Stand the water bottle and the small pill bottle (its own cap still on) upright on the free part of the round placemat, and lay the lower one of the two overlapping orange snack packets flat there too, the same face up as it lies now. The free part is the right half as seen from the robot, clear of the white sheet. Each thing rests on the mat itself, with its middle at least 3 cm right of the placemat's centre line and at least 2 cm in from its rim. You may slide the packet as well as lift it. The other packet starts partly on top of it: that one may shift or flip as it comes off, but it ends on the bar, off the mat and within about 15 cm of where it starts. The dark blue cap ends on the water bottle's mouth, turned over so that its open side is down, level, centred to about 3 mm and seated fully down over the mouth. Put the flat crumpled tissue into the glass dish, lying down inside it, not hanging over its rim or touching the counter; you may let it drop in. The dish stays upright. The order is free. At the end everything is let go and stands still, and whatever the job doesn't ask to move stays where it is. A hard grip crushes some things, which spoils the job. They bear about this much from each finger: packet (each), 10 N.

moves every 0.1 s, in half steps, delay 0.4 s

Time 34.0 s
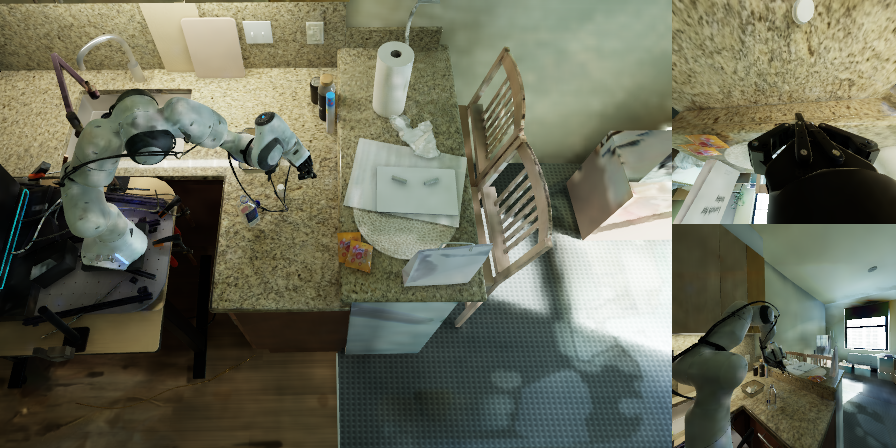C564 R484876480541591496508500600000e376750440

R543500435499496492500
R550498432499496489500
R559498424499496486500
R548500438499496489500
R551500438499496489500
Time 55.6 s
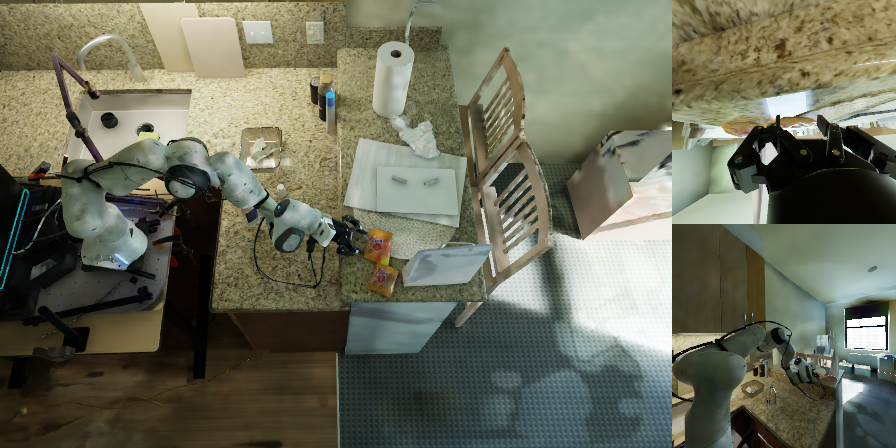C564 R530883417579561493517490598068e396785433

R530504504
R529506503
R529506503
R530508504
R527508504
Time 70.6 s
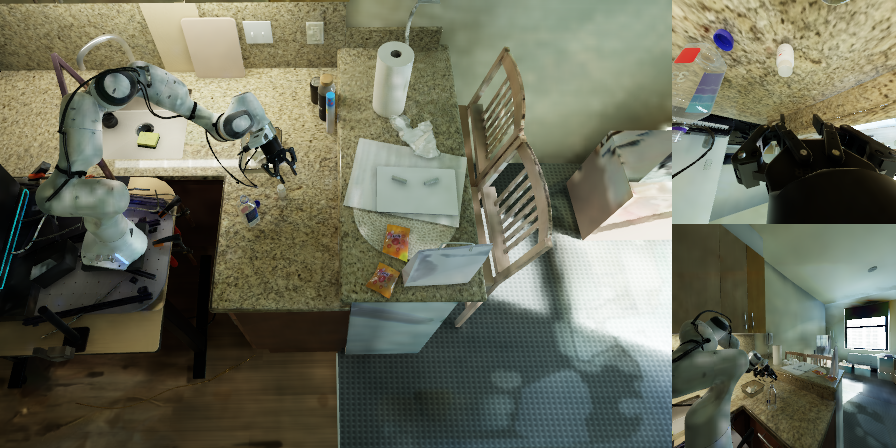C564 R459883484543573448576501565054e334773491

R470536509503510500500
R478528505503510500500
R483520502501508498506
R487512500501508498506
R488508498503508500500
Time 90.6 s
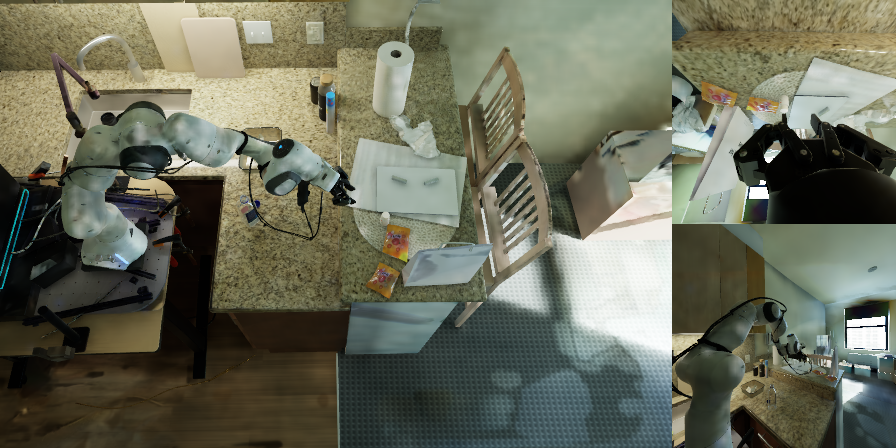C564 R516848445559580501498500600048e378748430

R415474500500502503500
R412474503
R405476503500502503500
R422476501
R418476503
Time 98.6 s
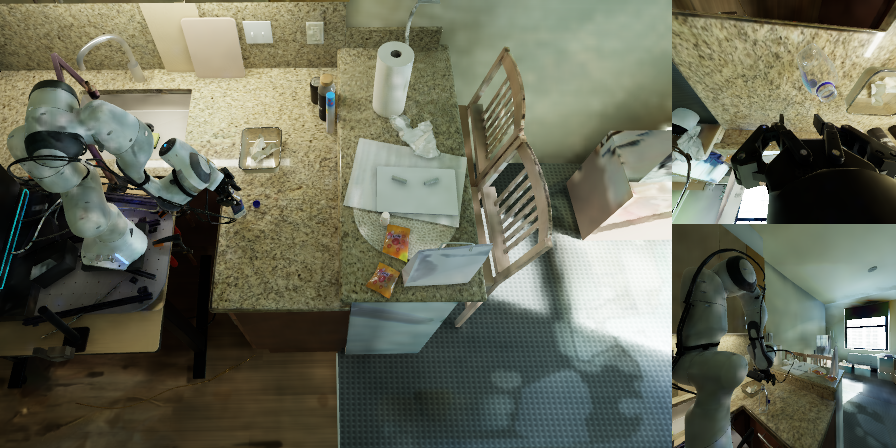C564 R417869455544590502493502600057e337724422

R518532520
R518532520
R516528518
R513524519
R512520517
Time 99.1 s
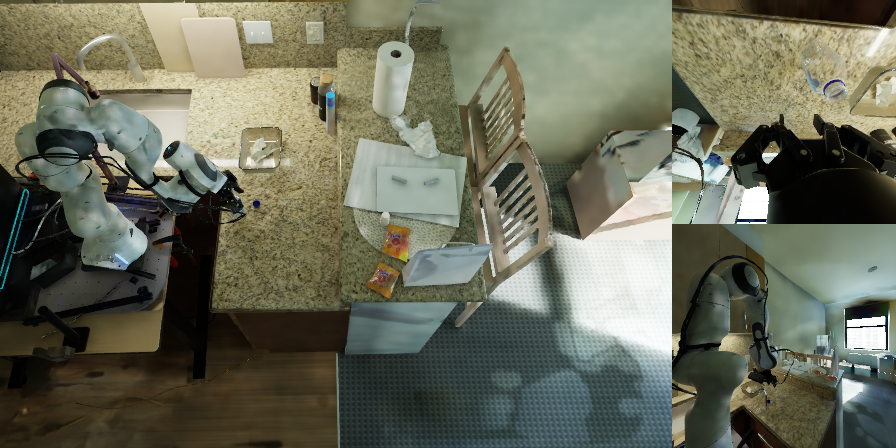C564 R419872455544590502493502600057e342725424

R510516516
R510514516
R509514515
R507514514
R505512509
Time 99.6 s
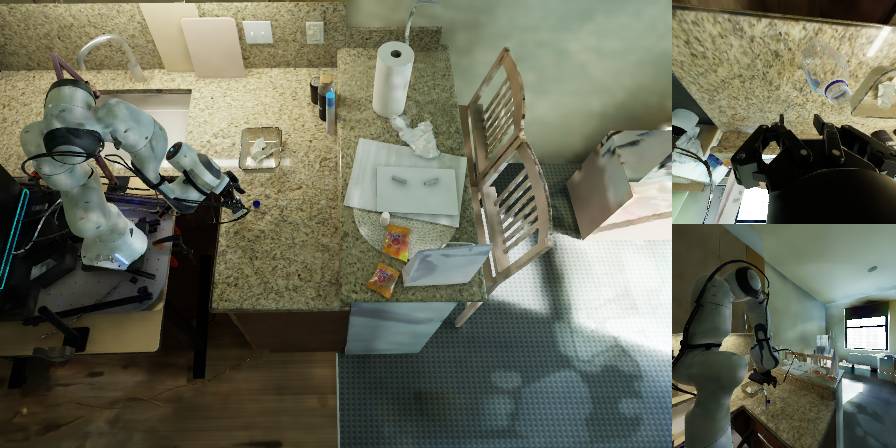C564 R420874455544590502493502600057e345726425

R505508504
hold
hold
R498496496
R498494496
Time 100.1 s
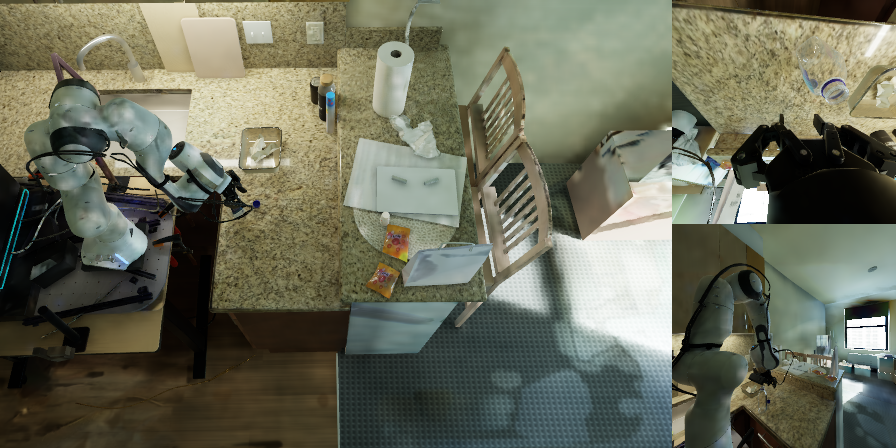C564 R421876457543590503493501600057e347727427

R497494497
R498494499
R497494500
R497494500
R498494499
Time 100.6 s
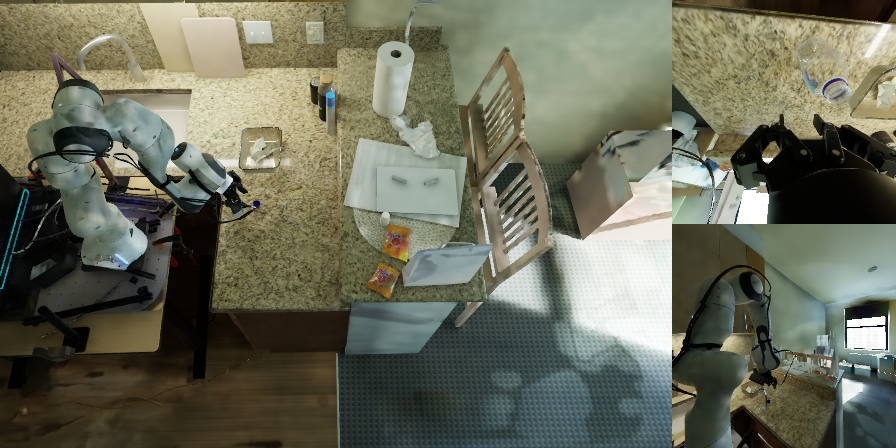C564 R421877457542591503493500600057e348728427

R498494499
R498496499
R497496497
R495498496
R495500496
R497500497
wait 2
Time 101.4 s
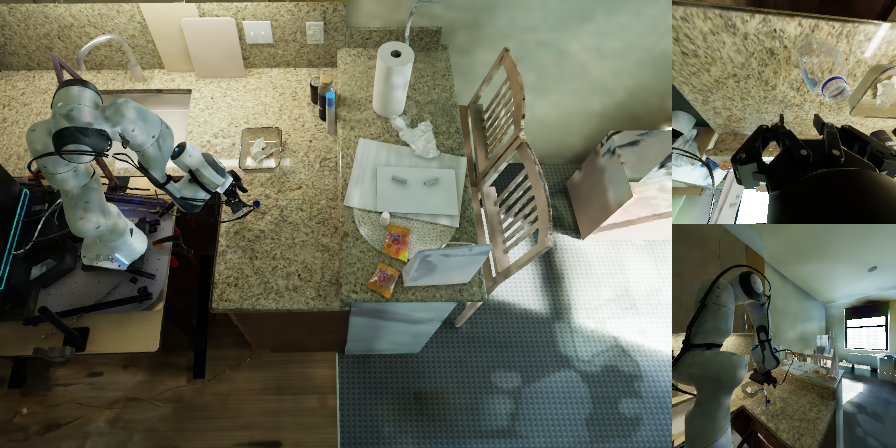C564 R422876458543590503493500600057e348727427

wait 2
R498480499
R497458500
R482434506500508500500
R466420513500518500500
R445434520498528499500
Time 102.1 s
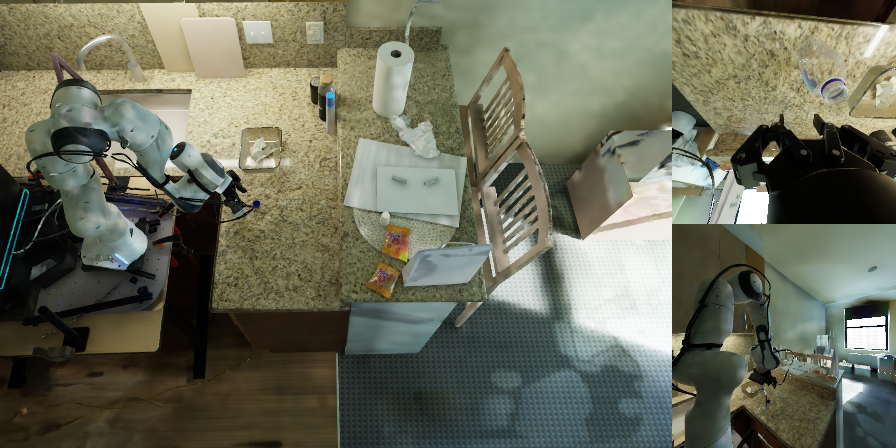C564 R421876458542591503493500600057e346727426

R429456524496538499500
R419476530494542498500
R425488529496542499500
R443494523497534500500
R455496520498532499500
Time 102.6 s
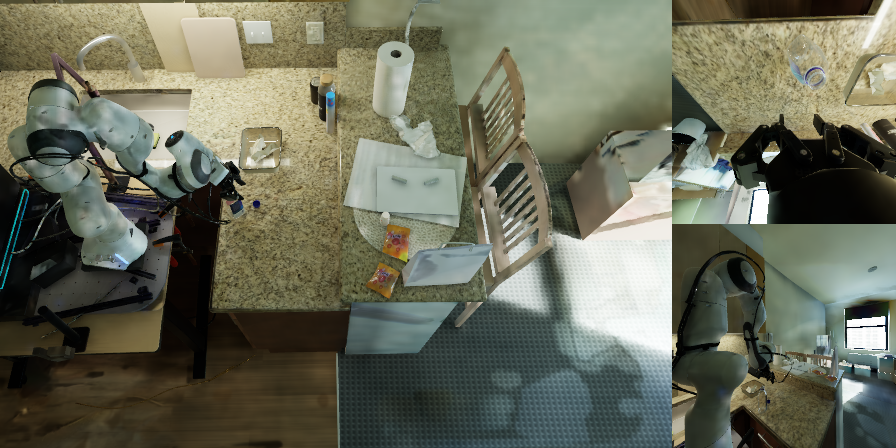C564 R419866460542591500504498600057e336723422

R465498515498530499500
R469498516498528499500
R470498517498524499500
R476498517500520500500
R477498515500518500500
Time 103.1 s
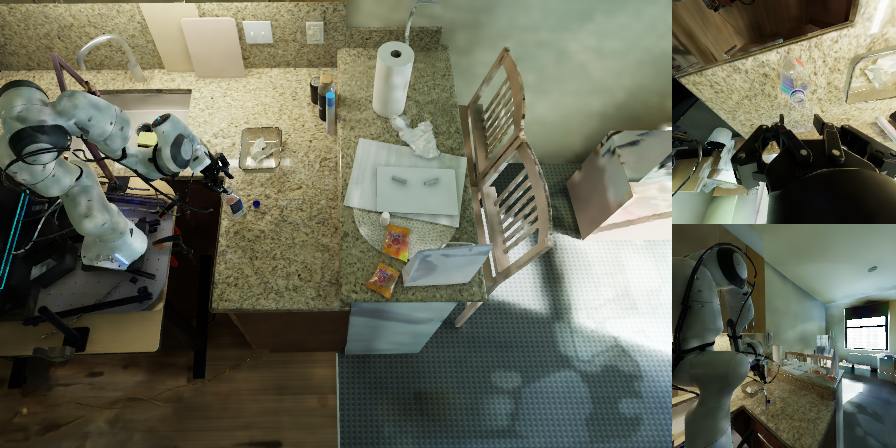C564 R407864465541591489525500597057e324722421

R479498514500518500500
R477498515498518499500
R480498515498514499500
R484498513498510499500
R490498510498508499500
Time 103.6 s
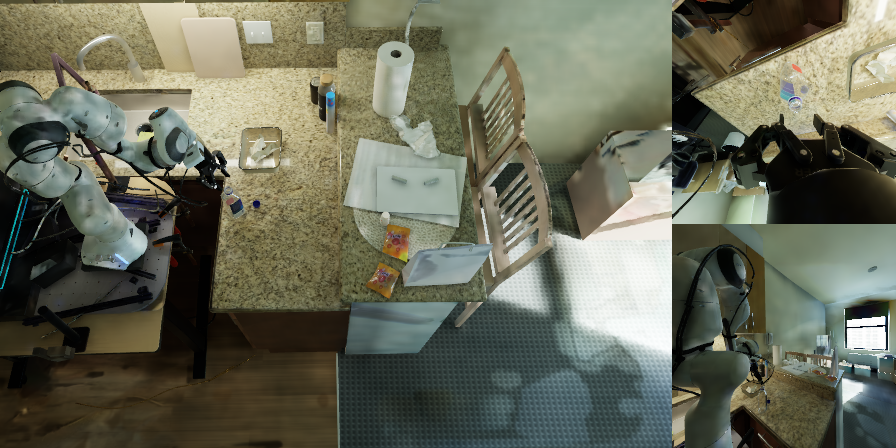C564 R403864467539591485537500593057e322721421

R494498508500506500500
R494498508
R494498508
R495500506
R498500506
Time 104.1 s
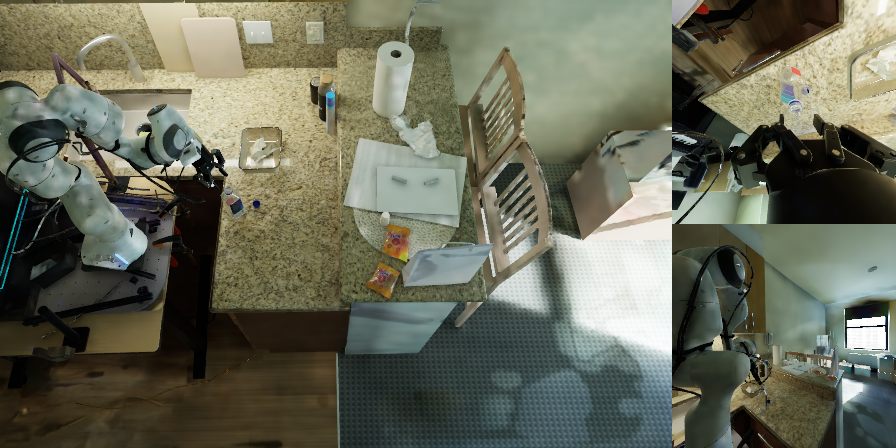C564 R401864468539591482542500591057e322721421

hold
hold
R504500501
R504500501
R504500501
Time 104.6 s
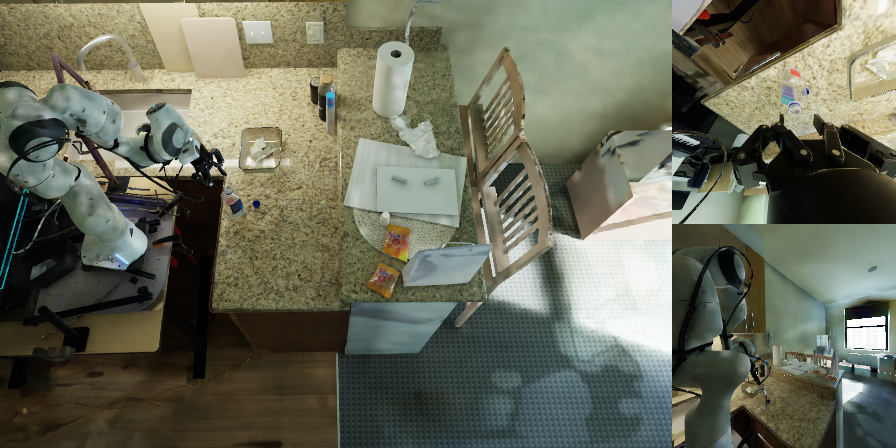C564 R400864469538591482543500590057e321721421

R504500501
hold
hold
hold
hold
R508520494
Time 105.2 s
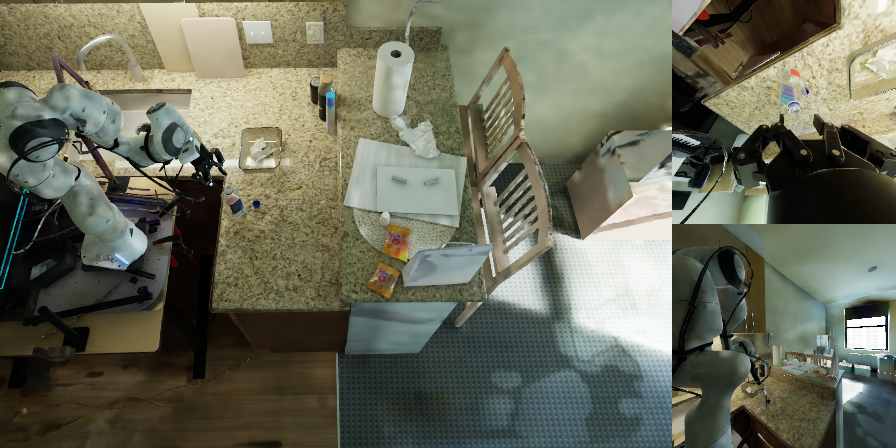C564 R400863469538591482544500590057e322721421

R514538489
R516538490
R519544492
R520546498
R517536501
R517538501
R516534503
R514534501
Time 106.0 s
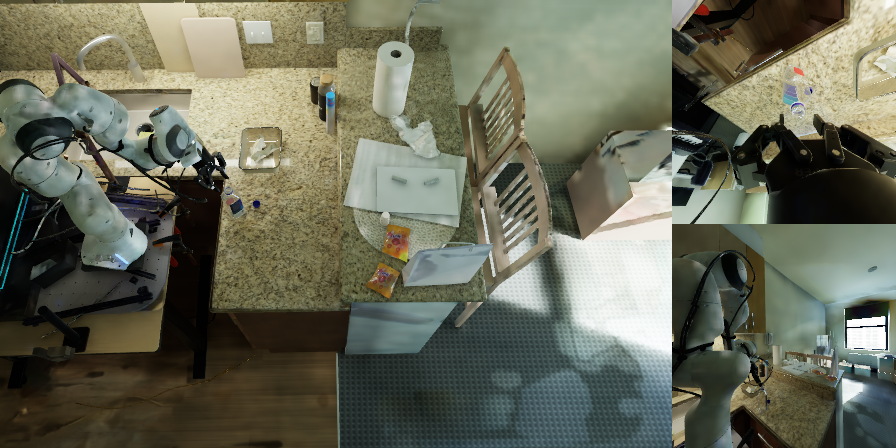C564 R402867466538590479544502590057e325722423

R510528503
R510528503
R509526505
R510528503
R509530502
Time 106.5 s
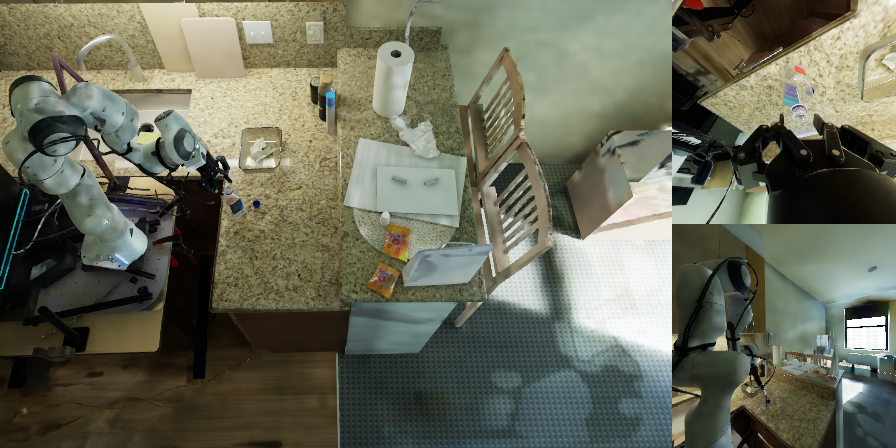C564 R404871465539590479544502590057e331723427

R506526502
R505520504506498502500
R502516507506498502500
R502512507506498502500
R501510506506498502500
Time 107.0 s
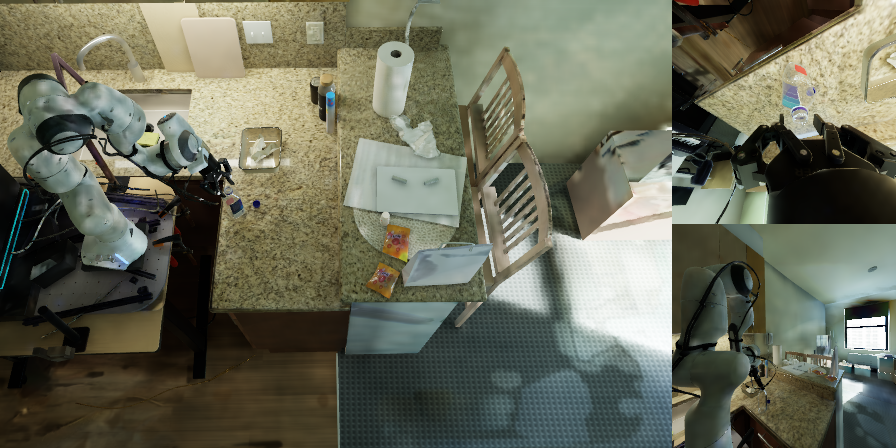C564 R405874465539590479544502590057e334724429

R501510506506498502500
R499510504
R499508502
R497504503
R499500504
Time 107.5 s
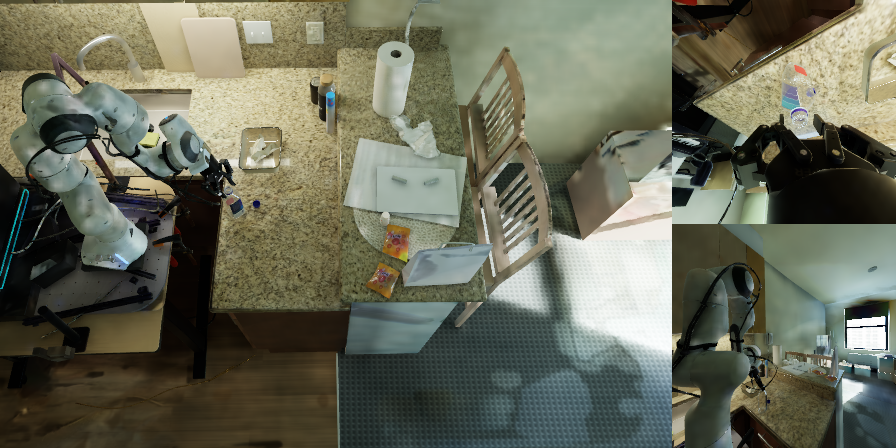C564 R406875465539590479544502590057e336724430

R499498504
hold
hold
hold
hold
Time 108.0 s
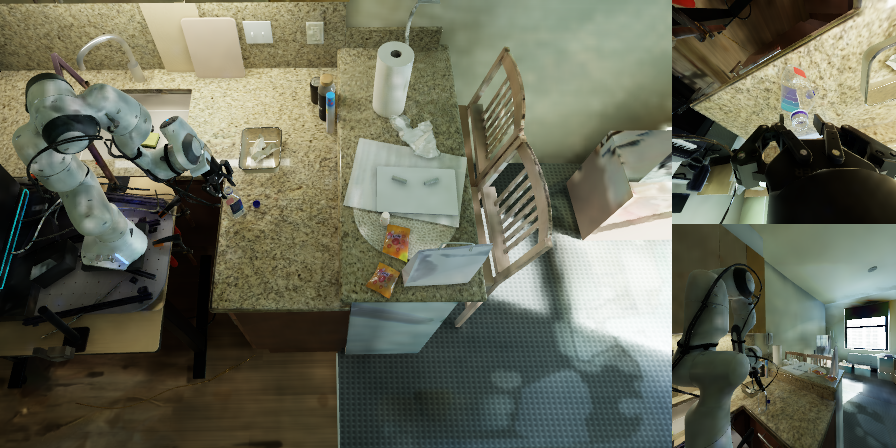C564 R406877465538591481544500590057e337725430

hold
R500498497498500499460
R500498497498500499460
R500498497498500499460
R500498497498500499460
R500498497498500499467
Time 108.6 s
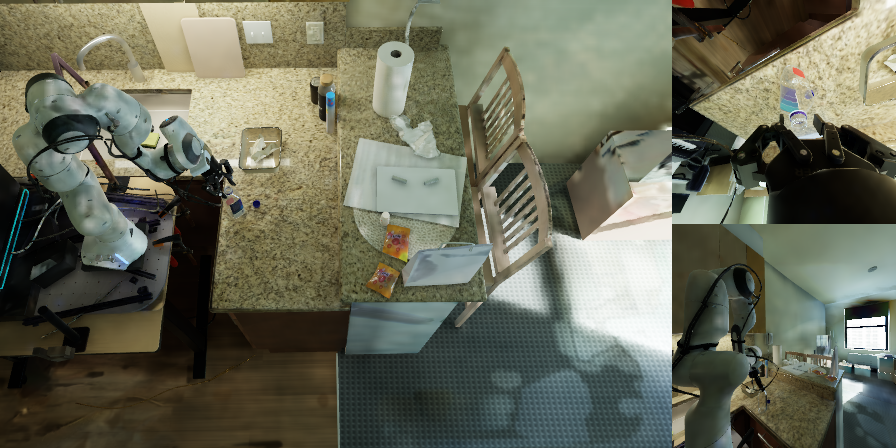C564 R406876466538591481544500590055e337725430

R500500497498500499475
R498500496498500499477
R498500496498500499477
R498500496499500502478
R498500496
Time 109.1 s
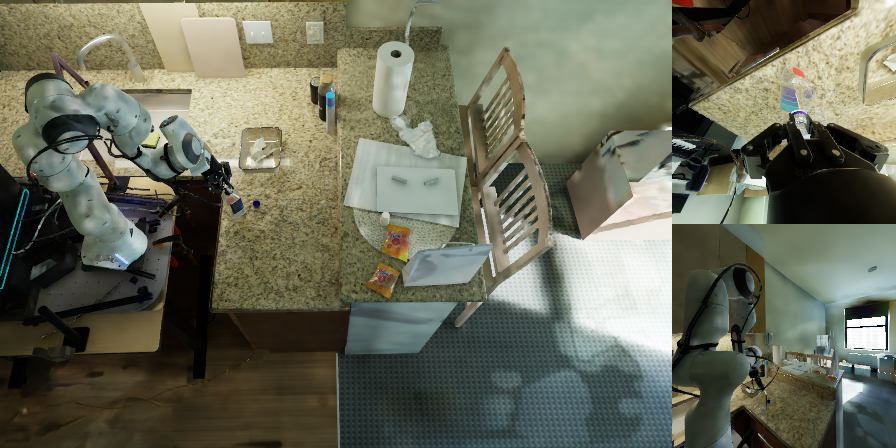C564 R406876466538591482544500590023e337724430

R498500496
R498500496
R498500496
R498488496
R498476496
R497452497
R497430500
R502402501
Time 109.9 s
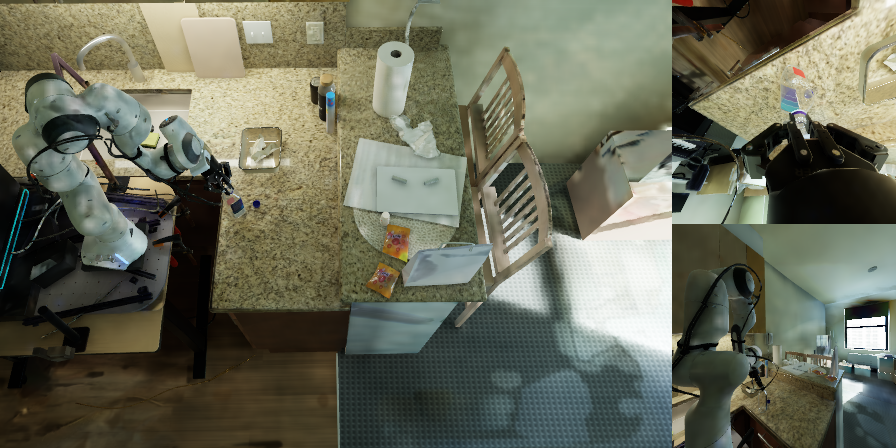C564 R406876466538590481544500590023e337724430

R502384501
R502390501501496496490
R499402502501494496490
R494434501503494497490
R492462501
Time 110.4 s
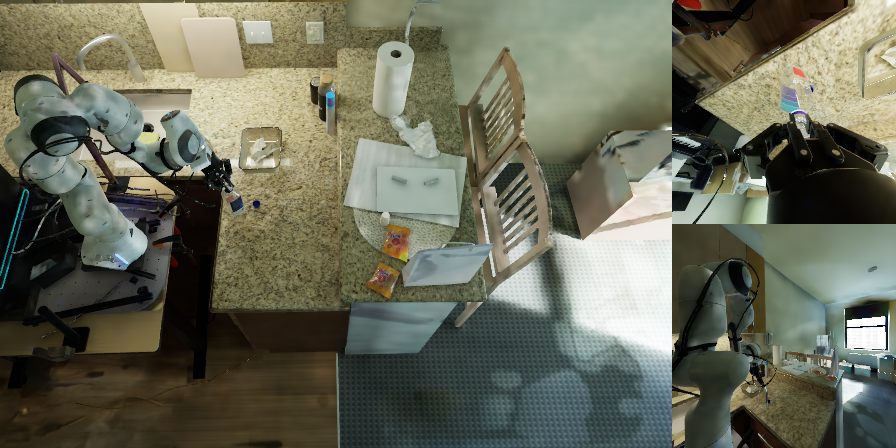C564 R408869465536591480546502589023e331723426

R490482502
R490490502
R493492505
R495492506
R496490505
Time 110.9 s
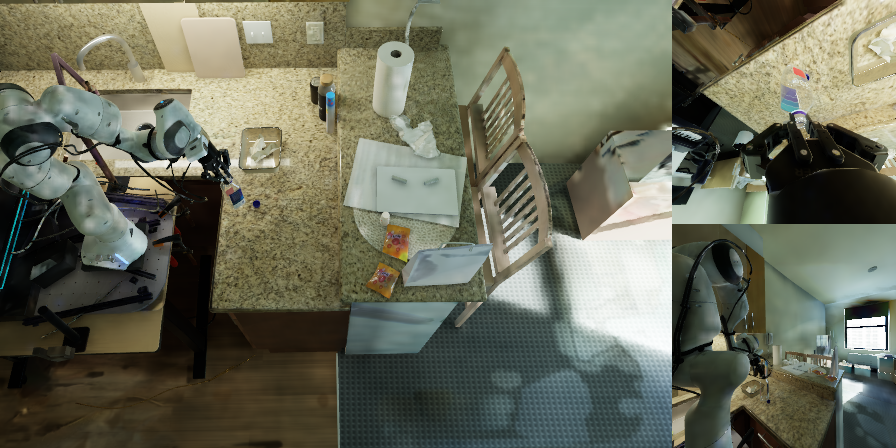C564 R409856465539590480545500590022e319721419

R497492503
R497494500
hold
hold
hold
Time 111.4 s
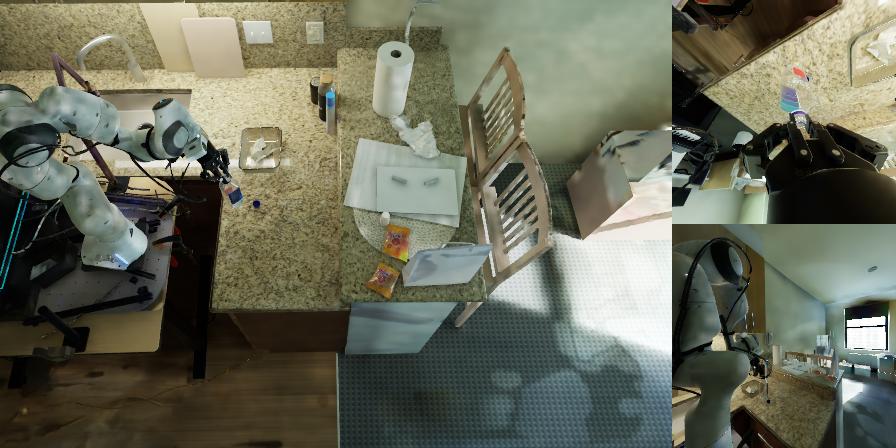C564 R408855465538590481544500590022e318721418

hold
hold
R518482497499498502490
R533464494499496502490
R568434486500492500490
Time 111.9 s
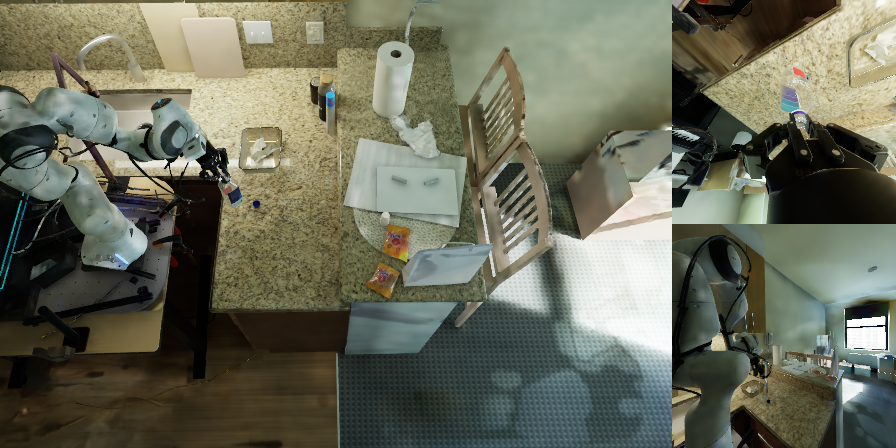C564 R408855465538590482543500590022e317721417

R596410483500488497490
R606414481500488497490
R606428481498488499490
R602444483498488499490
R580466488497492500490
R584478486497494500490
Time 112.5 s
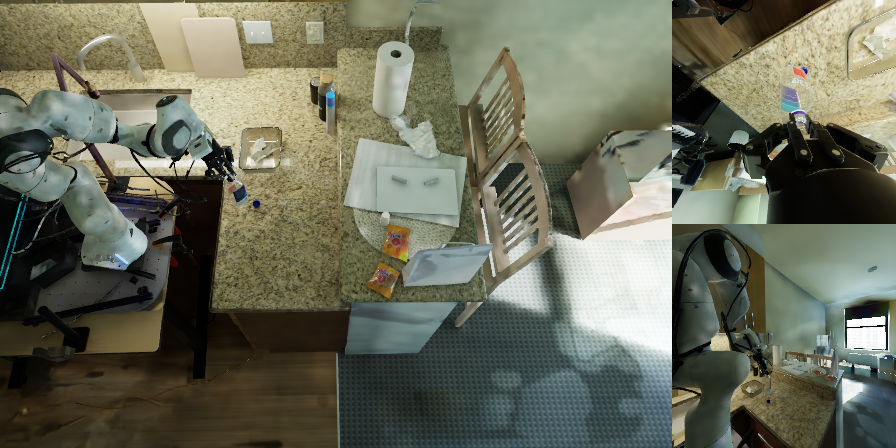C564 R416847463538591484539500592022e315721414

R592486485497494500490
R606488484497492500490
R595492487497494500490
R603498488498494499490
R608500490498492499490
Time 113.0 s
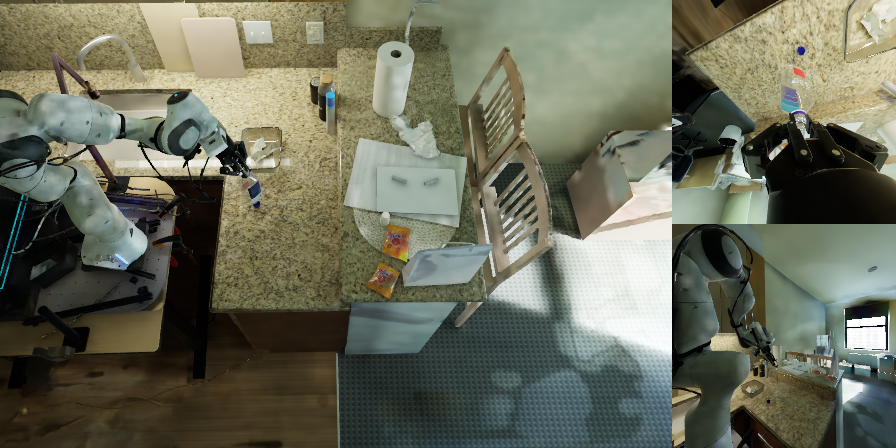C564 R429836459540591487534499594022e317721412

R619502486498492499490
R604504489498494499490
R608506488498494496490
R613510489498492496490
R622510486498492496490
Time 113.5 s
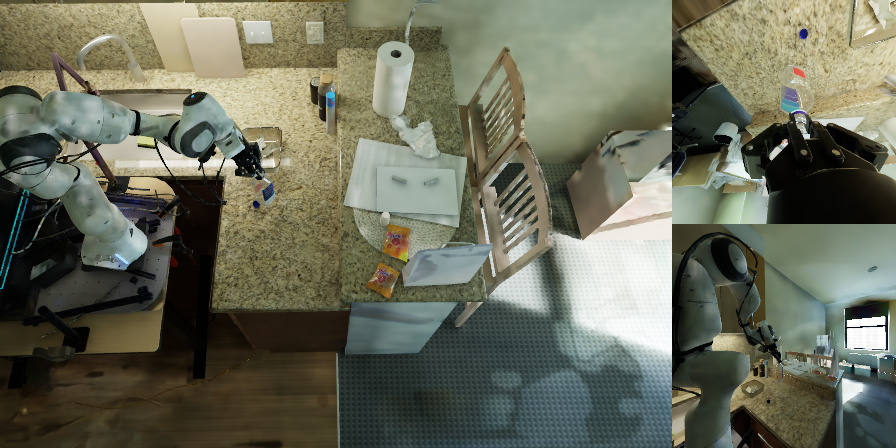C564 R442833456539591488530500595022e323721415

R607510486500494497490
R611512485498494496490
R615512485498492496490
R624512485498492496490
R607514486498494496490
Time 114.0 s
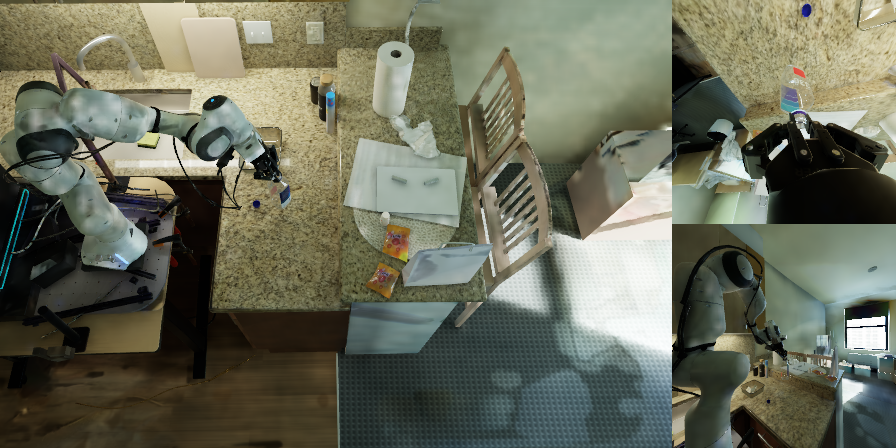C564 R457832452540591489526500597022e333723420

R611514485498494496490
R616516484498492496490
R626514482498492496490
R609514486498494496490
R612518486497494497490
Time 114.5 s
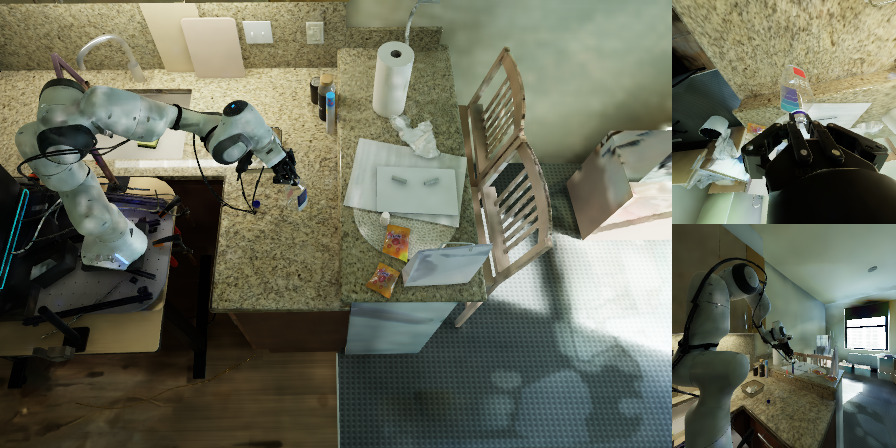C564 R471831449540591491522500598022e342725425

R614520487497494497490
R622520483498492499490
R604520487498494499490
R606522484497494500490
R609522483497494500490
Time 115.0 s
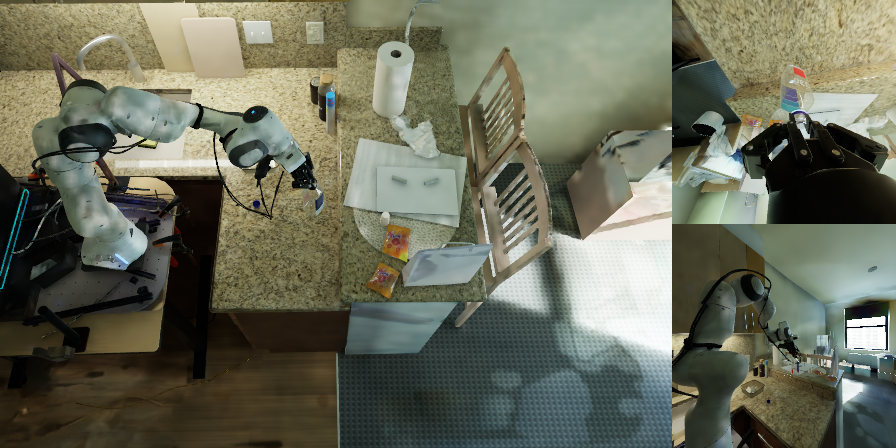C564 R486831445541591493518500598022e352730429

R618522482499494502490
R602522485
R606526484500494500490
R610528482500492500490
R620528479500492500490
